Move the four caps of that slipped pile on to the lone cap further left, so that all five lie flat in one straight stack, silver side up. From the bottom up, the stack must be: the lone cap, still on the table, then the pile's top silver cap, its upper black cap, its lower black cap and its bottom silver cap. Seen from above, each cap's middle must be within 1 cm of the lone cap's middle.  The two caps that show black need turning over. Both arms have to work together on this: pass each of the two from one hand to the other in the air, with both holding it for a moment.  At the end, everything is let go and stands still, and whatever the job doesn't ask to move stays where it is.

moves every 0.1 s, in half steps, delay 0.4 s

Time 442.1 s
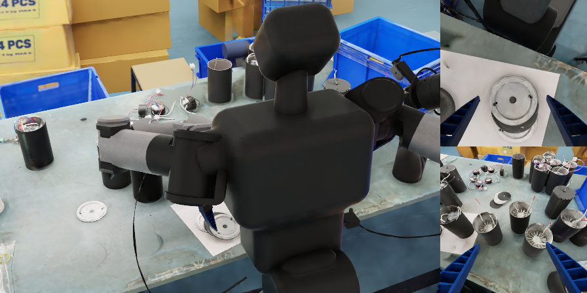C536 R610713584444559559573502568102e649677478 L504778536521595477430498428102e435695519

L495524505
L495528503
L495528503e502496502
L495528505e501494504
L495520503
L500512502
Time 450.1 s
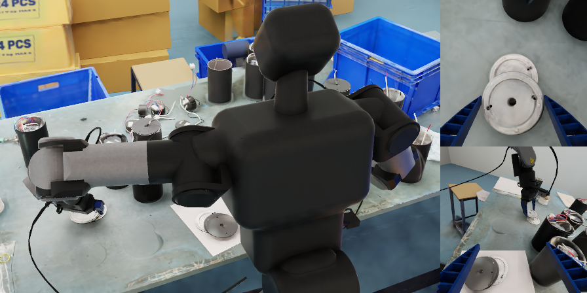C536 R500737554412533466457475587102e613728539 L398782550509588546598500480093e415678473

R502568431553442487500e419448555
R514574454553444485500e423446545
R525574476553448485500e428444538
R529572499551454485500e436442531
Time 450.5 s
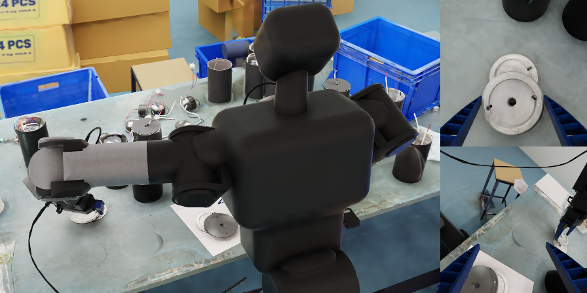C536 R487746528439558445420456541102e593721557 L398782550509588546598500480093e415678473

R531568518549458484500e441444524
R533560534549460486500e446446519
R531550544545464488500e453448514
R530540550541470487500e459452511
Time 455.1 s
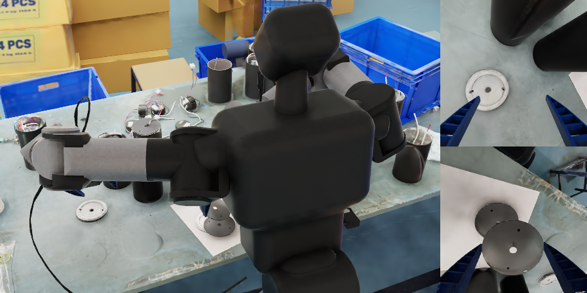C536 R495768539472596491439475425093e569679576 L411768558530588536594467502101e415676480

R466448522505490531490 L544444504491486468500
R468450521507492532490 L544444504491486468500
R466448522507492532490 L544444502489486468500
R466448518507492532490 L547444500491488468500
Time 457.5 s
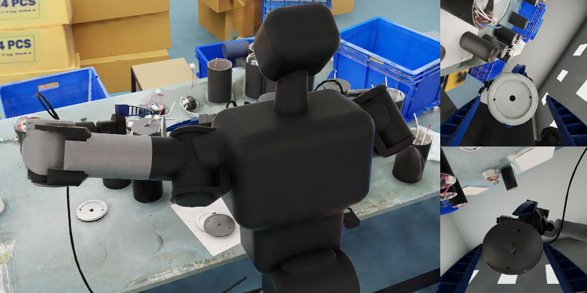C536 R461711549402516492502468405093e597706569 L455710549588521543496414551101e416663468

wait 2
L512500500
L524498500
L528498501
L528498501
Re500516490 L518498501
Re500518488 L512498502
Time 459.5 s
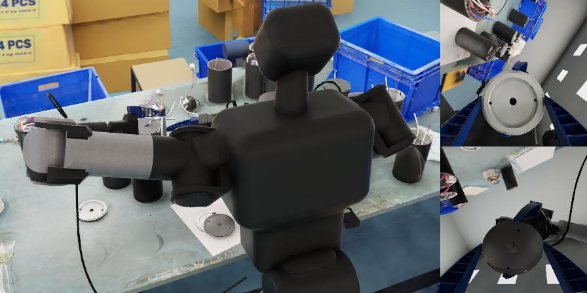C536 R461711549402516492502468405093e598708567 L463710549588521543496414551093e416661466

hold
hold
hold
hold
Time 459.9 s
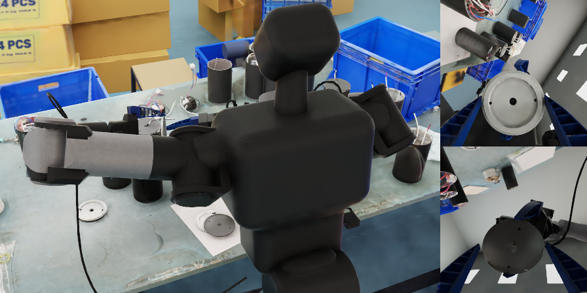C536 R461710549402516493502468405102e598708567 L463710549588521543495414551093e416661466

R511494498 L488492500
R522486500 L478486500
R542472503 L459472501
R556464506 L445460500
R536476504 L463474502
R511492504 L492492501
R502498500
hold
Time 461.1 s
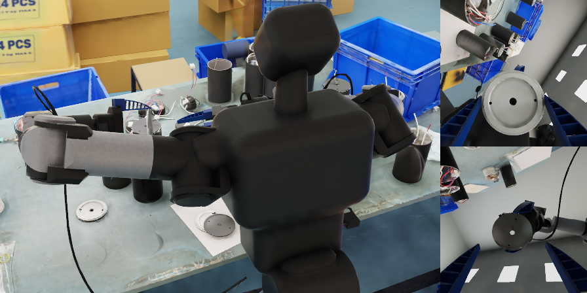C536 R470704549402516492502468405102e606703568 L454704549587521544495414551093e416660467

hold
L496510501501500504490e500504502
L486544508505500517490e497508506
L471588513508496534490e497514508
L457624515510496548490e496516509
L439650510514502559490e496522511
L422664502516508570490e495526515
L405668495517516578490e496524513
L394660489518524582490e495526515
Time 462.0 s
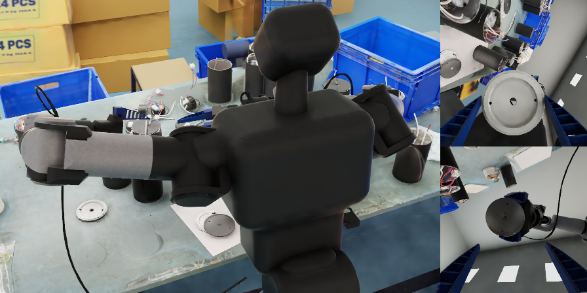C536 R470704549402516493502468405102e606703568 L450717551582535546512412546093e416662468

L390642491520532585490e498526514
L390620489516538582490e498526514
L398598490513540573490e498524514
L410576494513540565490e500522514
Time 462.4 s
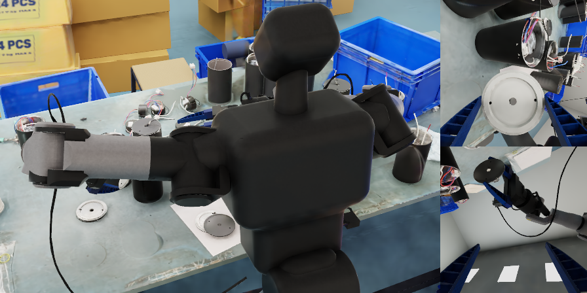C536 R470704549402516493502468405102e606703568 L431751551557568547562428530093e415667470

L427552499509536554490e500518512
L449534501505528540490e501514508
L471518503504518523490e499508506
L490508500503506509490e500504502
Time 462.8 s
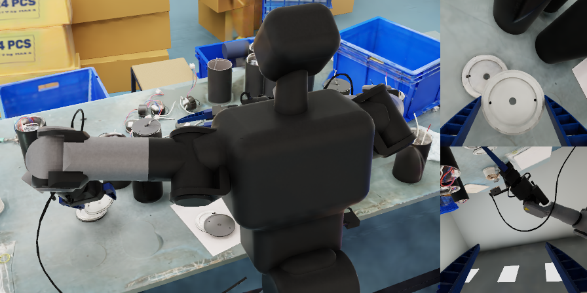C536 R470704549402516493502468405102e606703568 L408775549523586545597475499093e415672473

hold
hold
hold
hold
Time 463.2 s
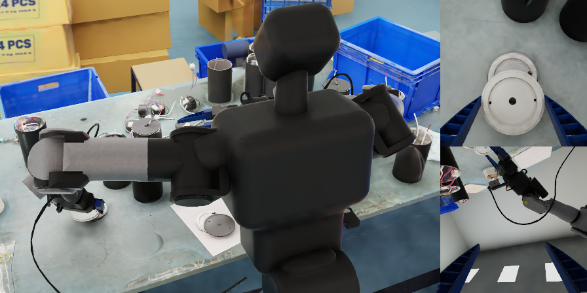C536 R470704549402516493502468405102e606703568 L399781549509588546598500481093e415674474

R494514497497500495500e491500503
R480550484487498481500e468496511
R466598462478496464500e437490521
R468640441477496445500e410480527
R487678427480494429500e392468526
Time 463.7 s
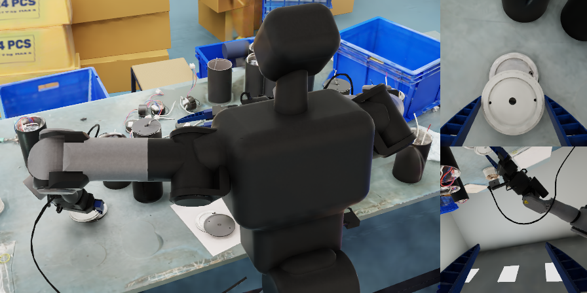C536 R470704549402516493502468405102e606703568 L399781549509588546598500480093e415674474

R519696426488494419500e381456519
R560702448502498411500e376446511
R595682482516502411500e380442499
R615648518526504419500e394442489
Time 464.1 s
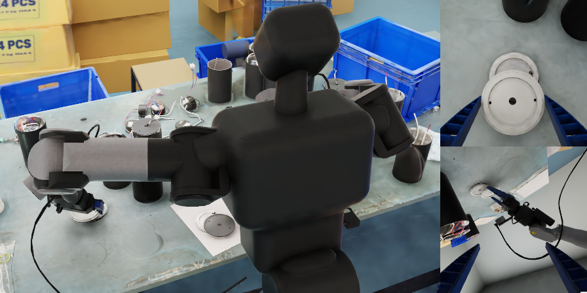C536 R466729541412546487490454412102e592700572 L399781549509588546598500480093e415674474

R612604546532506433500e410446482
R592564555531506449500e430456482
R554530540522502469500e458474486
R519510520510500490500e483488493
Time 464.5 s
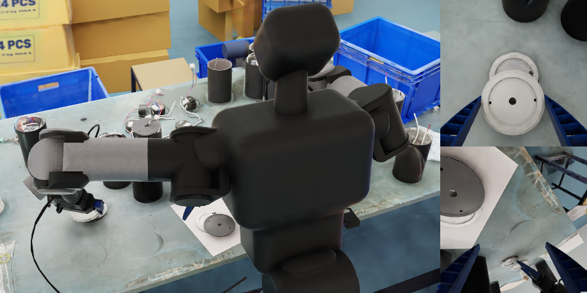C536 R482769533457589489462471412102e569691573 L399781549509588546598500480093e415674474

R503502507
hold
hold
hold
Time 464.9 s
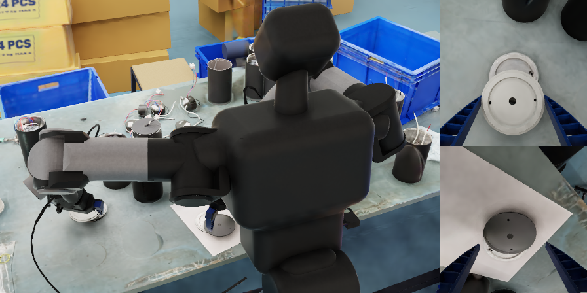C536 R498781541487599506453499412102e557683571 L399781549509588546598500480093e415674474

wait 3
R500504500 L502504511
R500510500 L504506523
R500512498 L505504529
R500510498 L503502519
R500512498500500502500 L503506517498500500490
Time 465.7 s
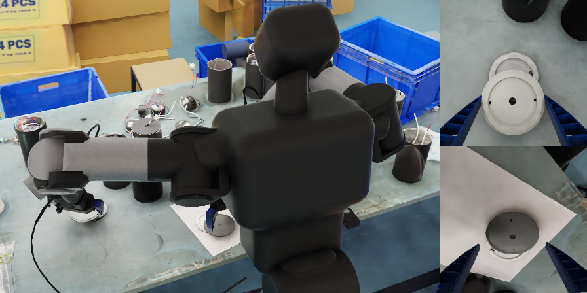C536 R498781541487599507454500411102e557683571 L399781550509588546598500481093e415674475

R502516500 L503512519
R505516497 L505510517
R502516498 L502514511
R502518498 L500518510
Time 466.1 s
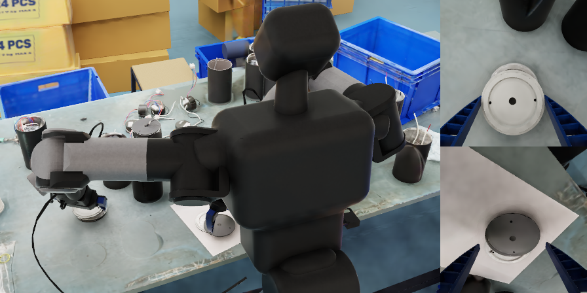C536 R498783541487599507454500411102e556683570 L400782554509588547598500481093e415676477

R502518498e510522500 L501516506
R500514498e510522500 L500512500
R501508496 L498508498
R500504498 L498504500
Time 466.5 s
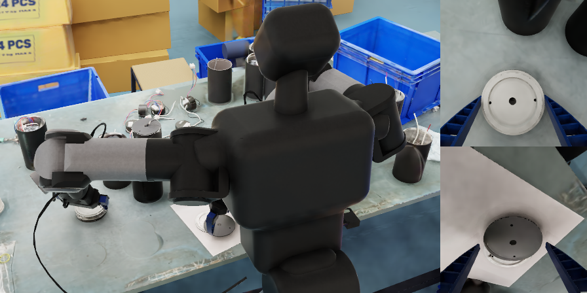C536 R498786541486599507454500411102e557686570 L401785558509588546598500481093e415679481

R500502498500500502481 L496502499500500500514
R500502498500500502481 L498500500500500500509
R502502498498500500490 L498500498498500500506
R502502498498500498491
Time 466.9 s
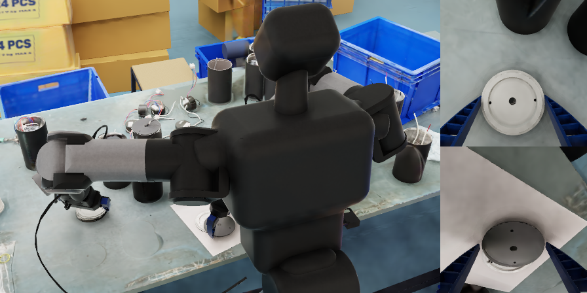C536 R498788541486599507454500411102e558688570 L401787559509588546598500481093e415681482

R502502498498500500491
hold
R502484500 L500484498
R502466500 L500464500
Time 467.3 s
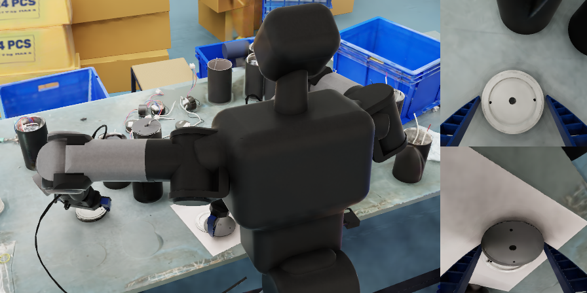C536 R498788541485599507454499411093e558689570 L401787559509588546598500481100e415681482

R486446500498498512490 L501450504498494489500
R474438495494498523490 L505448505496488479500
R468430496490498531490 L505438507495484473500
R462424499489498537490 L505430505493482470500
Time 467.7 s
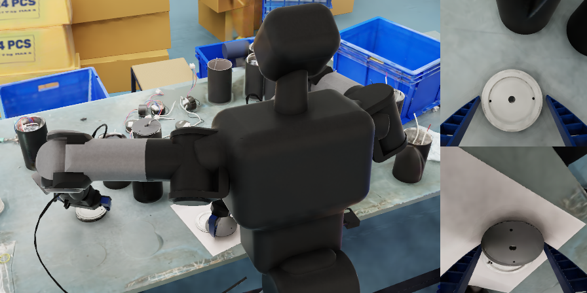C536 R499787541486599506454499411093e560688571 L401785558509589545598499481100e415680482

R459426505489498537490 L505428505495482469500
R458428509487498536490 L509428506496482467500
R452430516487498536490 L512430502496482467500
R452432520489498537490 L514430502498484467500
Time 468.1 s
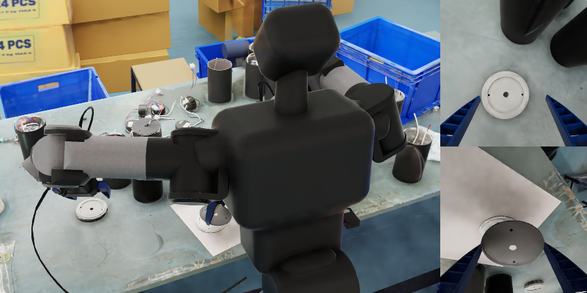C536 R494774540469595501457486411093e567683575 L403774558521588542598482490100e415675481

R449434523489498537490 L514432500500484467500
R449436525489498537490 L516430501500484465500
R445436535489500537490 L518432499500484465500
R445438535489500537490 L520434502502484466500
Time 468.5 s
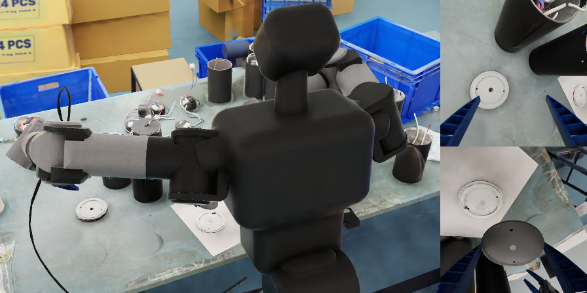C536 R484760542445583492464468412093e580682578 L406760558537583542590457504100e415673482

R446440539489502537490 L524436502502486466500
R446440541489502537490 L526438503502486466500
R448440544491500537490 L530438505504486466500
R448440544491500537490 L532438504504486464500
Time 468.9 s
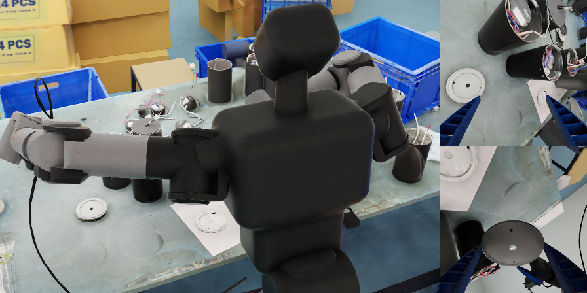C536 R475748545427567484476454415093e588683578 L410748558551573546578438513100e415672481

R448444542490500535490 L537440507504486464500
R450444540490500535490 L539440511504486464500
R452442542492500535490 L540440515506486467500
R452440542492500535490 L542442516506486467500
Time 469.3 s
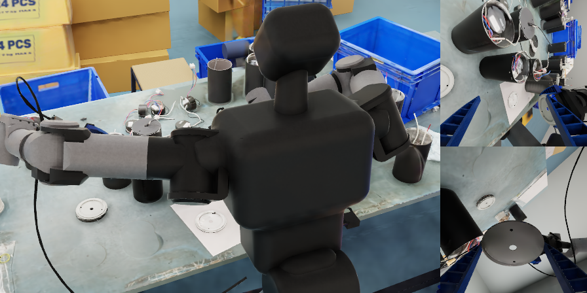C536 R463735552412543479491442419093e591687577 L416734559562557554557420519100e415671479

R454440541492500535490 L546444518506486465500
R457438539492500535490 L549446523508486465500
R463448534495500530490 L545454522507488471500
R470454531495500526490 L539460519505490474500
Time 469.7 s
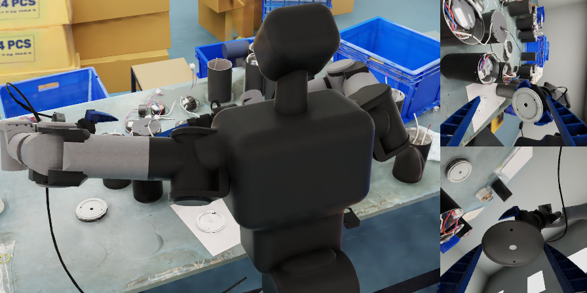C536 R453723560404516476507435425093e585690577 L425721562569537562531407520100e415669474

R482470519497500516490 L520478512502496486500
R493488507 L504494503
R498492502
R500492500
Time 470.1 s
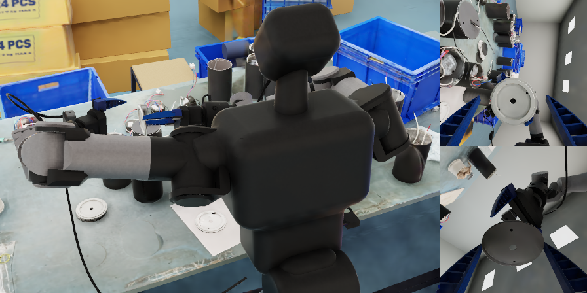C536 R444710568404489476525434429093e575694574 L436709567569514571503401516100e415666470

R500492500
R500492502
R500494502
R500496500
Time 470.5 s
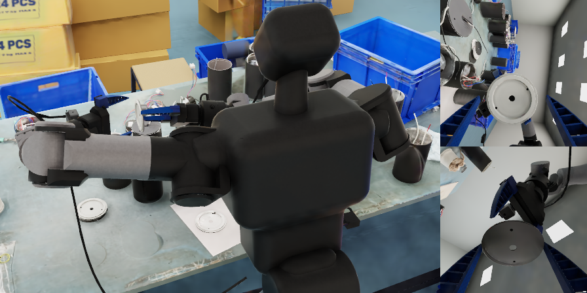C536 R443708569404485476528434430093e572695573 L437708568568511572499401516100e415665469

hold
hold
hold
hold
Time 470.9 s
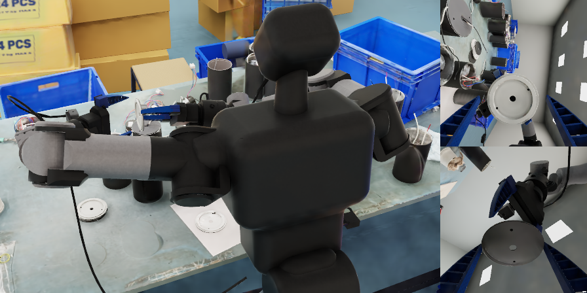C536 R443708569404485476528434430093e572695573 L437707568568511572499401516100e415665469

L512500502500498502500
L523500506
L527500507
L525502507500498500500
L516500503
L510502502
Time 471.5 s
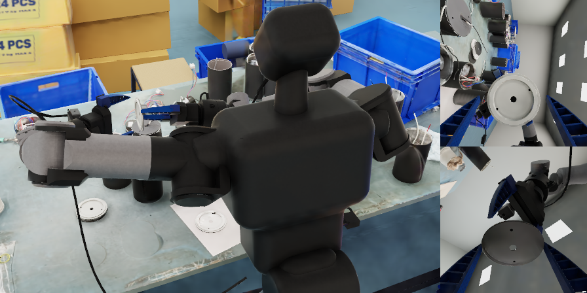C536 R443707569404484476528435430093e572695573 L439707568568511572500401516100e416665469

L508502503
L506500503500498500482
L500500502500498500482
L498500500500498500490
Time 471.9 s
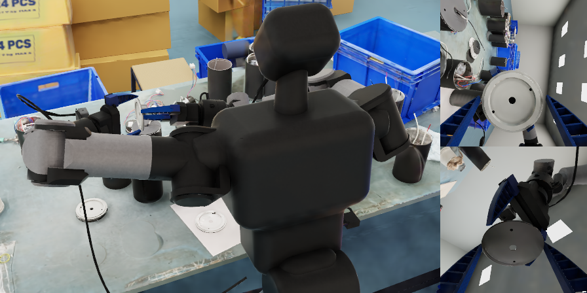C536 R443707569404485476528435430093e572695573 L443707569568511573500401516100e416663468

L498500500500500500490
L498500500500500502490
hold
hold
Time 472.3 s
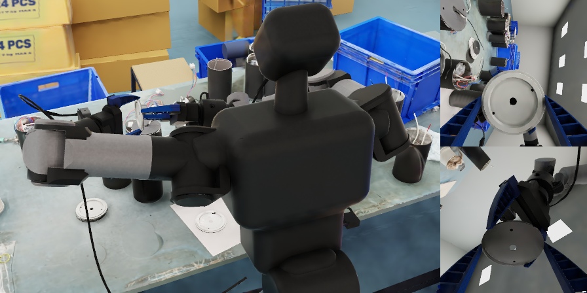C536 R443707569404484476528435430093e572695573 L445708570567511573500401516093e416663468

R500502502500502500514
R500502502500500500510
R500500500498500500507
hold
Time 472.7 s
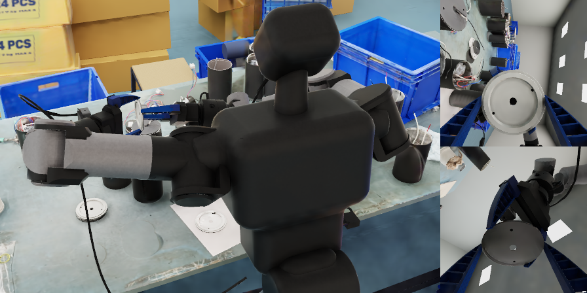C536 R443707569404484476529435430093e572695573 L445708570567511573500401516093e416663468

hold
hold
hold
hold
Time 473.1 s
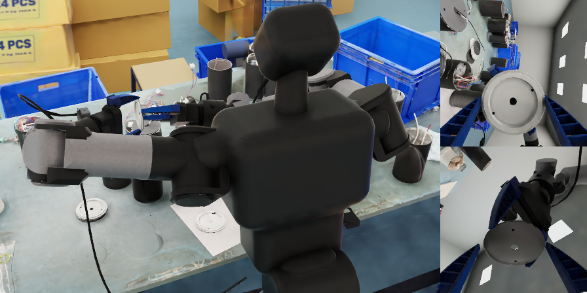C536 R443708570404485476528434430102e572695573 L444708570567512573500401516093e416663468

R509492504 L491494496
R521486508 L479486492
R538474515 L462472487
R551464519 L448462483
R534474512 L467476490
R510490502 L492494497
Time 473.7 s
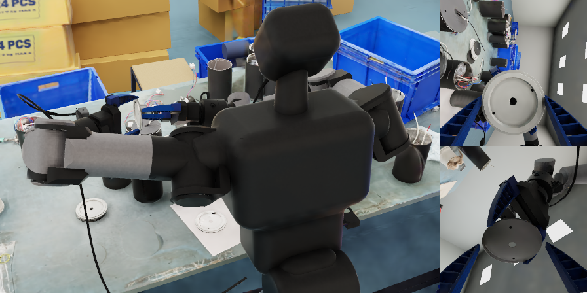C536 R444706570404484476528434430102e574694573 L443707569567512573500401516093e416663467

R499498496 L504500499
hold
hold
L500516498499500504490e500502502
